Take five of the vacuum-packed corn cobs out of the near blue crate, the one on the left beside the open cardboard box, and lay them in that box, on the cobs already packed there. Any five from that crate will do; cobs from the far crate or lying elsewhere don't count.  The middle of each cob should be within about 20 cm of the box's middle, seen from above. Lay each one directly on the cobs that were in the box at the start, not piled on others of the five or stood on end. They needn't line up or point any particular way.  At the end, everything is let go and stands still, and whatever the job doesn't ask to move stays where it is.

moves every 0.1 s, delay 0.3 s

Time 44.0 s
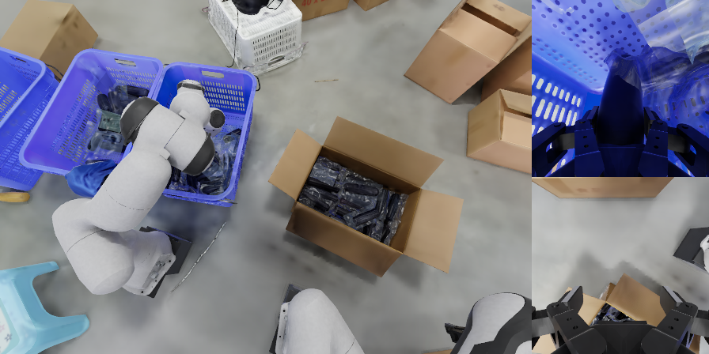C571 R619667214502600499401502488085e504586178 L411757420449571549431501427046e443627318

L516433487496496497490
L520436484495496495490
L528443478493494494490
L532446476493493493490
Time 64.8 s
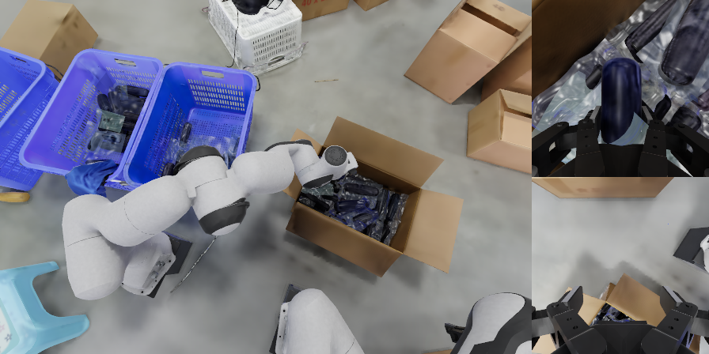C571 R619667214502600499401502488085e504586178 L574758340522597512534504406041e468640291

hold
L500500500500500500514
L500500500500500500514
L500500500500500500514
L500500500500500500508
hold
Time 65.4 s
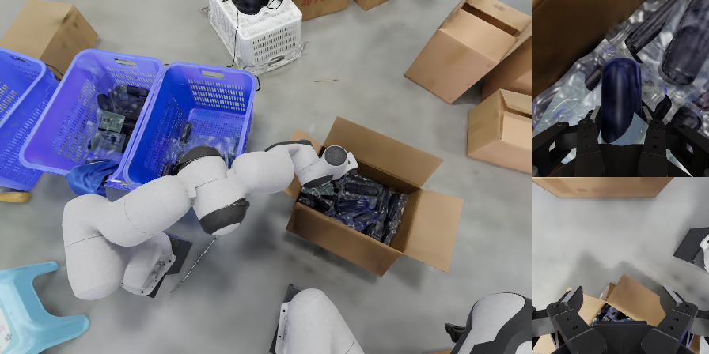C571 R619667214502600499401502488085e504586178 L574758340522597512534504406044e468640291

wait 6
L500489500
L500478500
L498458500
L496447499
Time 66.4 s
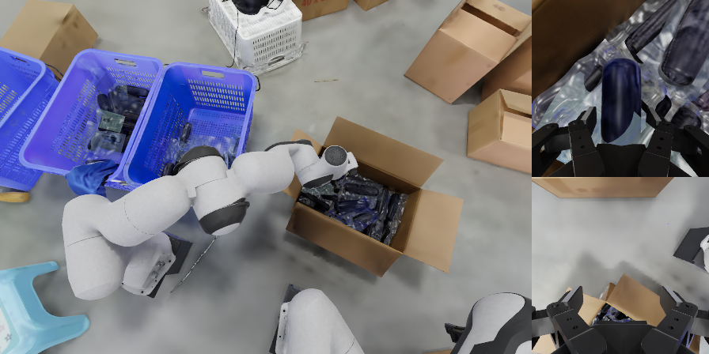C571 R619667214502600499401502488085e504586178 L574758340522597512534504406055e468639291

L485440502500501501500
L475440504500502501500
L459447508499505500500
L451454510499507500500
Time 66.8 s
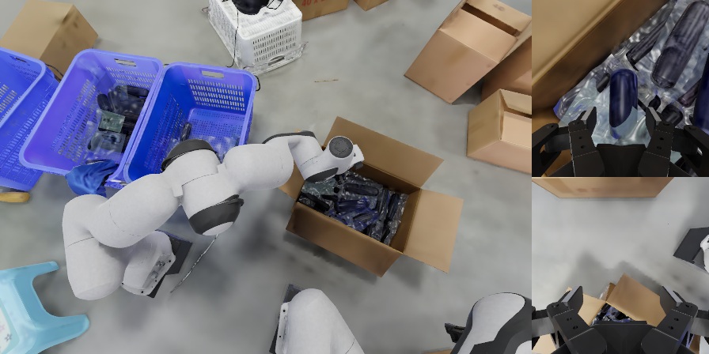C571 R619667214502600499401502488085e504586178 L574740340522597512534504406055e464627290

L442465512499510499500
L441470512499512499500
L438477511498513499500
L437480513499513499500
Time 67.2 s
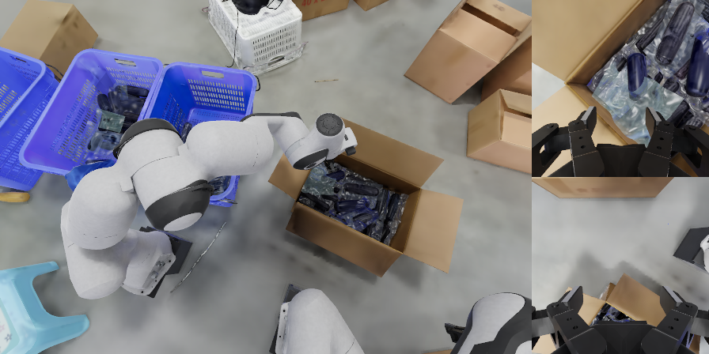C571 R619667214502600499401502488085e504586178 L557718345522597510526504404055e451606289

L436485512499513498500
L434489512499513498500
L434492512499513499500
L435494513499513499500
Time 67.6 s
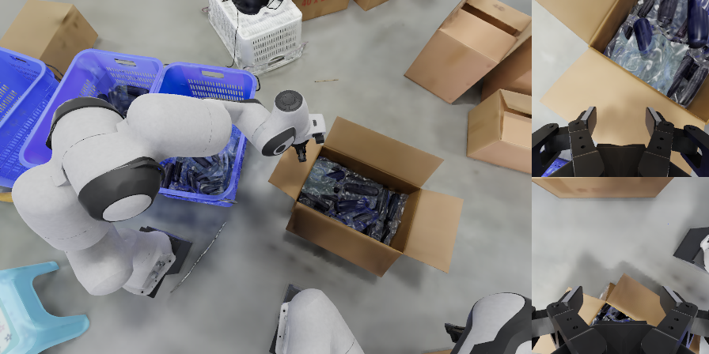C571 R619667214502600499401502488085e504586178 L531709351524597505508503400055e433591290

L436497512498513499500
L435499513499513499500
L435503513499513499500
L435505512499513499500
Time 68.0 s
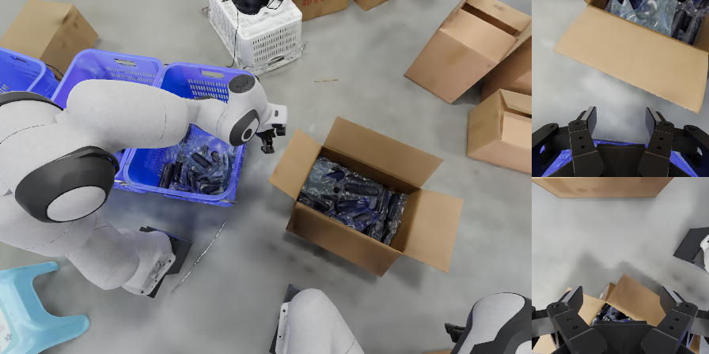C571 R619667214502600499401502488085e504586178 L503706356526597499490502401055e418583287

L435508512499513499500
L435509513499513499500
L437513512499513500500
L438516512499513500500
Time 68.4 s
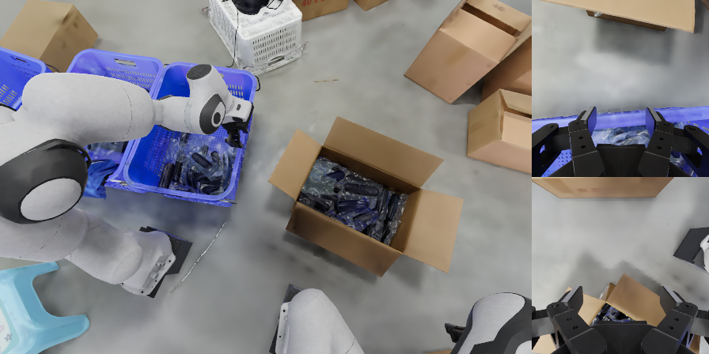C571 R619667214502600499401502488085e504586178 L476707362526596493471501404055e410580285

L439522512499513500500
L439526512499513500500
L442532511499512500500
L446536510499511500500
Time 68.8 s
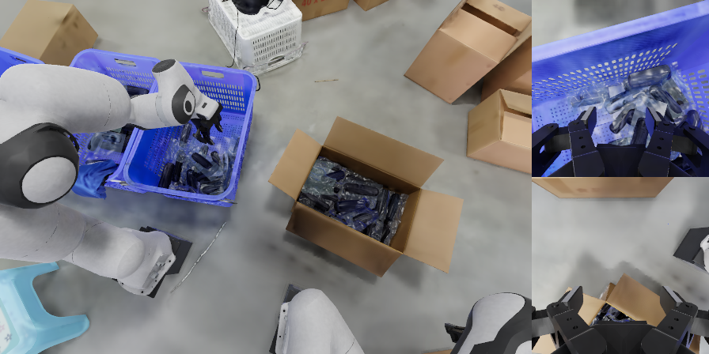C571 R619667214502600499401502488085e504586178 L449713367524596487454500411055e404580288

L456547506499508500500
L465555504500505500500
L485552499
L499544497
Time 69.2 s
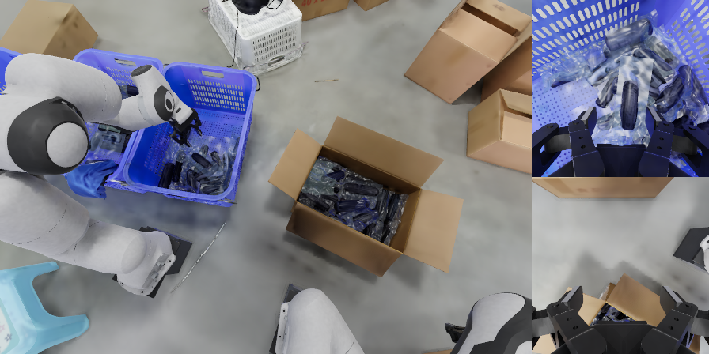C571 R619667214502600499401502488085e504586178 L424728370522596482441499420055e402584298

L508526497
L507517498
L502506501
L501501502
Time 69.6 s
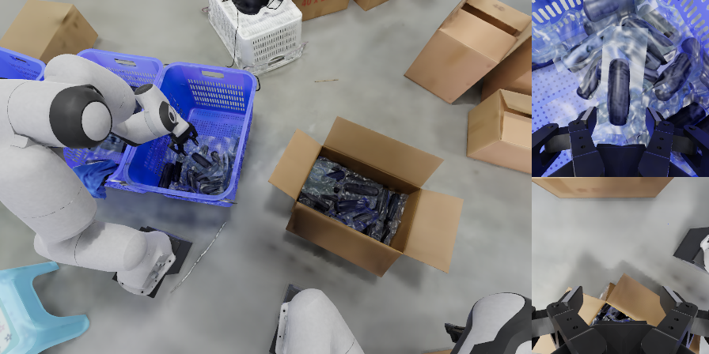C571 R619667214502600499401502488085e504586178 L418748369521596481438498421055e402593312

hold
hold
L502500499
hold
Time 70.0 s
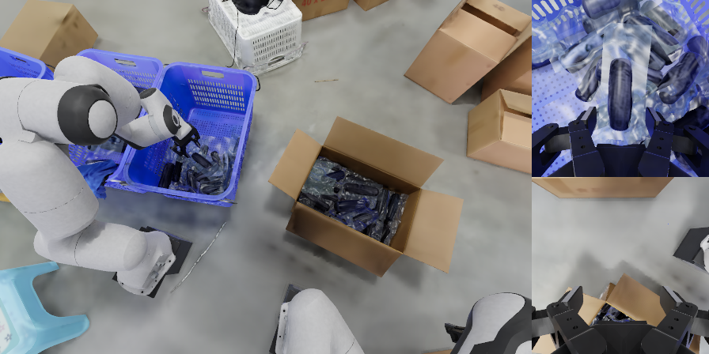C571 R619667214502600499401502488085e504586178 L418751369521596482438499421055e403595314

hold
hold
hold
hold
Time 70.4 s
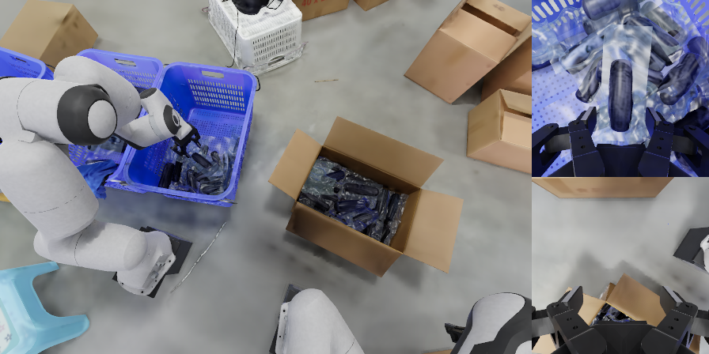C571 R619667214502600499401502488085e504586178 L419751369522596482438499421055e403596315

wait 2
L504511497
L509523494
L512535492
L511536494
L508531496
L506528497
L505520498
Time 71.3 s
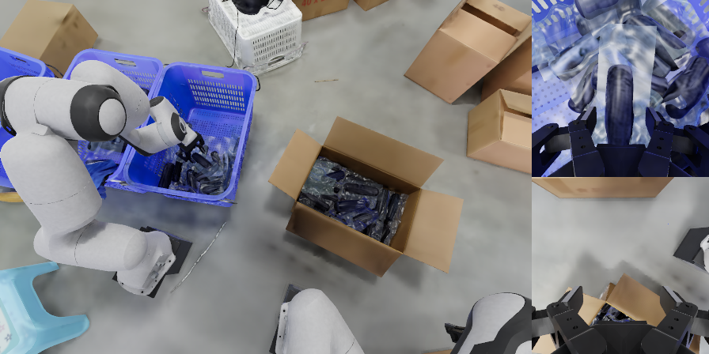C571 R619667214502600499401502488085e504586178 L422760366522596481438499422055e404601320

L504514500
L502505501500500499460
L500501502500500499460
L500500501500500500460
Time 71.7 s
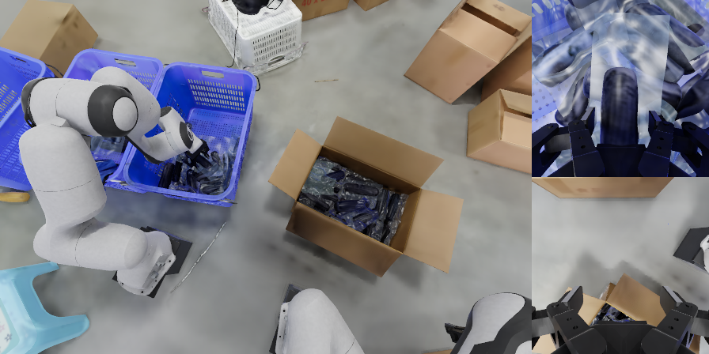C571 R619667214502600499401502488085e504586178 L425771364522596481438499422055e405609326

L501500501500500500460
L501500500500500500460
L500500501500500500460
L500500501500500500460
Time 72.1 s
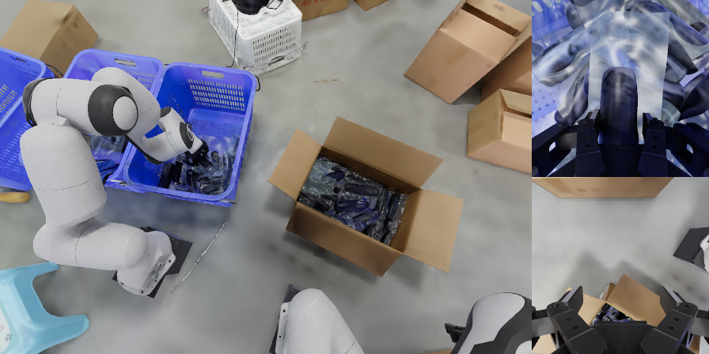C571 R619667214502600499401502488085e504586178 L425771364522596481438499421041e404609327

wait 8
L500489500
L500478500
L500458499
L500447498
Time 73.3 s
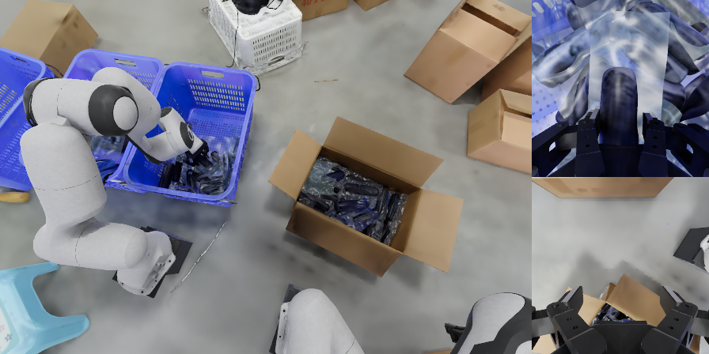C571 R619667214502600499401502488085e504586178 L425771364523596481438499422041e404608326

L503438496500499501490
L506434496500497501490
L513434493500495501490
L516436492500494500490
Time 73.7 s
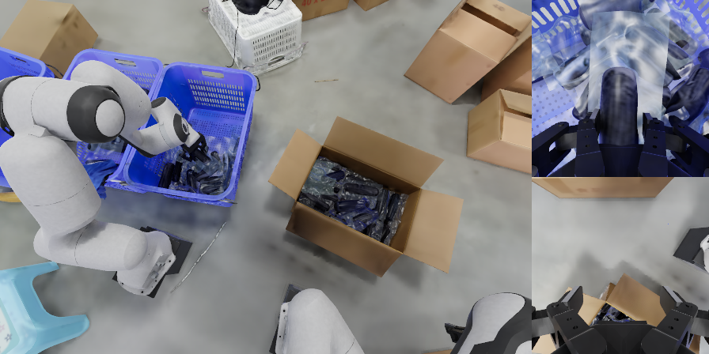C571 R619667214502600499401502488085e504586178 L426754365523596482438499421041e404597315

L524441489501491501490
L530444487501489501490
L541450484501489501490
L546456483500488501490
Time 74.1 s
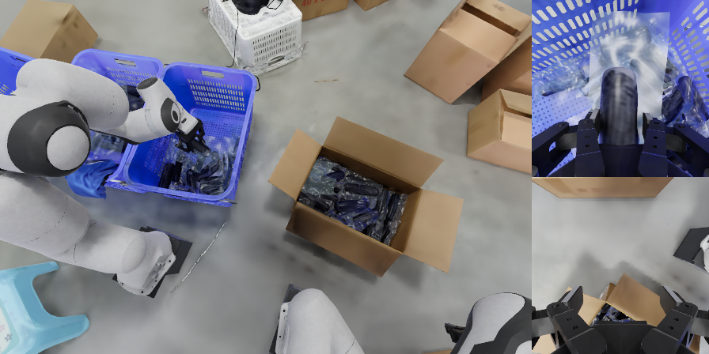C571 R619667214502600499401502488085e504586178 L432727363524596484445499416041e403582294

L552466482500488501490
L555472480500488501490
L559481480501488501490
L561486481501488501490
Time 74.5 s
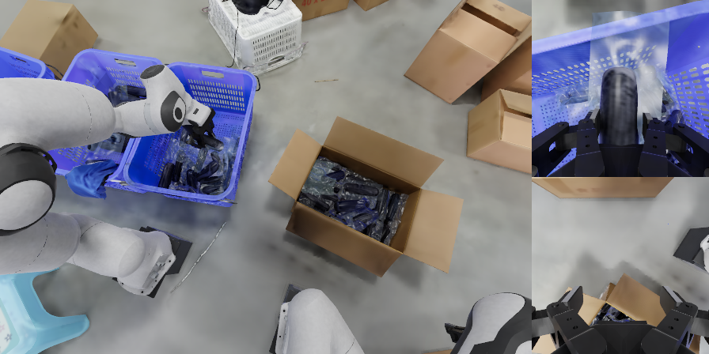C571 R619667214502600499401502488085e504586178 L450707357525596489460499408041e401576276

L562494481501488501490
L562498482501488501490
L562505483501487501490
L562508481501487501490
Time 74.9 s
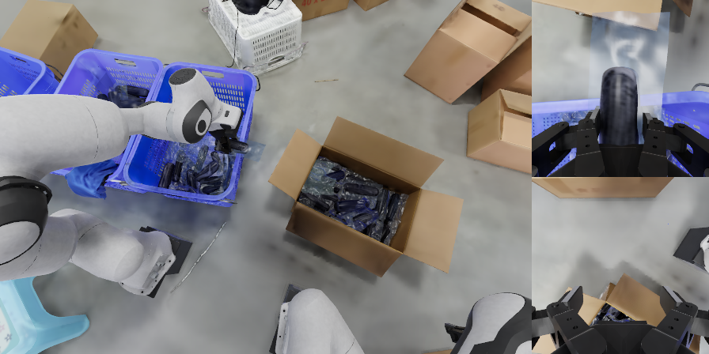C571 R619667214502600499401502488085e504586178 L475699348525597493477499403041e404576271

L562512482501488501490
L561514483500488501490
L560518484500488501490
L560521484501488501490
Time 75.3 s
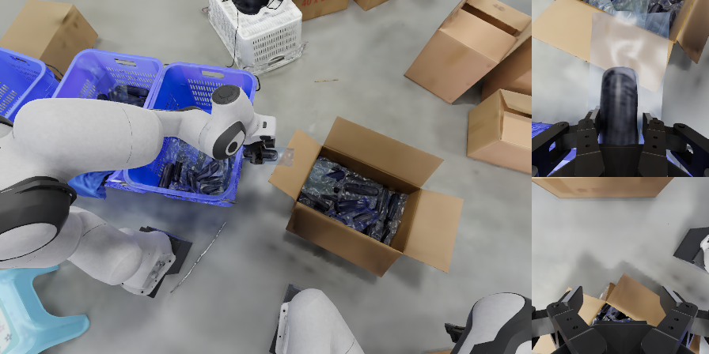C571 R619667214502600499401502488085e504586178 L501701340524597498495499400041e412578276

L560524483501488501490
L559526484501488501490
L557529486501488501490
L556531486501489501490
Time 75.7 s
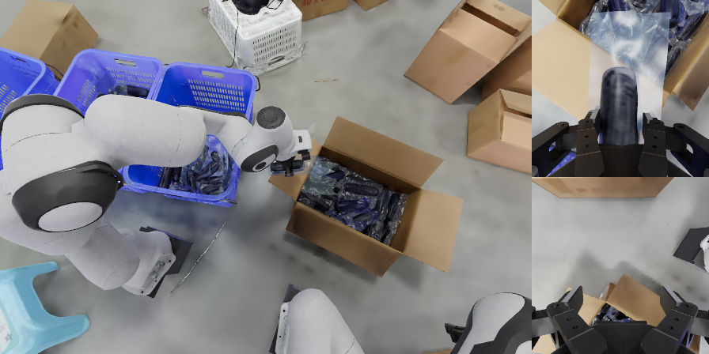C571 R619667214502600499401502488085e504586178 L526709332523597502513499401041e426586286

L554535485500491501490
L552538487500493501490
L545546490501495500490
L540551491501497500490
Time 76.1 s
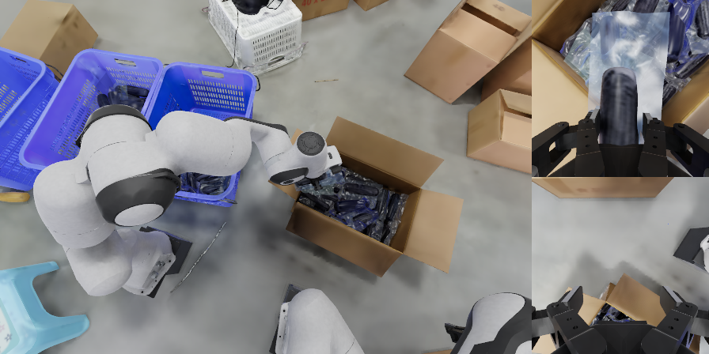C571 R619667214502600499401502488085e504586178 L549723324520598506529499404041e444599290

L523548496
L510541501
L501525505
L501515502
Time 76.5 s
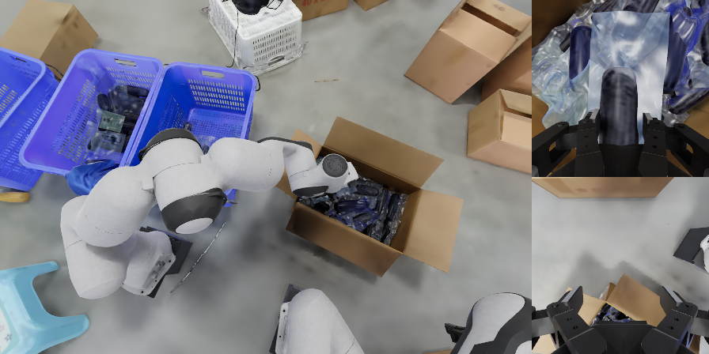C571 R619667214502600499401502488085e504586178 L565743319519598507535500406041e460617289

L503504499
hold
L501498501
L501499501
